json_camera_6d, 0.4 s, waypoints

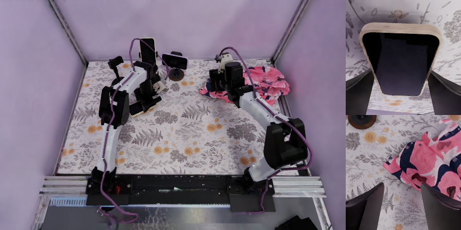R 206 -156 976, -20 -46 86, 97 -24 10, 56. L -158 -55 1101, 1 54 84, 51 72 -47, 76. Camera 955, -3 -50 -87
{"right": {"position": [0.206, -0.156, 0.976], "rotation": [-0.165, -0.852, -0.496, 0.965, -0.243, 0.095], "gripper": 0.056}, "left": {"position": [-0.158, -0.055, 1.101], "rotation": [0.862, -0.433, 0.262, 0.506, 0.724, -0.468], "gripper": 0.076}}

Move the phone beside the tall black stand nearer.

{"right": {"position": [0.206, -0.156, 0.976], "rotation": [-0.165, -0.851, -0.498, 0.965, -0.243, 0.095], "gripper": 0.056}, "left": {"position": [-0.030, -0.016, 1.045], "rotation": [0.800, -0.533, 0.275, 0.599, 0.684, -0.415], "gripper": 0.035}}
